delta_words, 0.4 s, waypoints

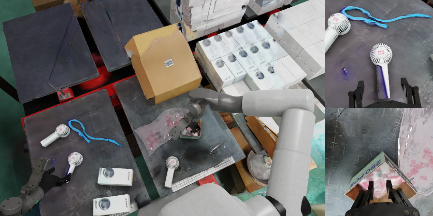R 134 1004 372, -3 100 -4, -71 0 71, 25. L -436 964 156, 18 76 62, 96 0 -28, 72. Camera 1043, 0 90 43, 100 0 0

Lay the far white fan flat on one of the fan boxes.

R left 2 up 27 away 1 tipaway 0 open 1 L right 0
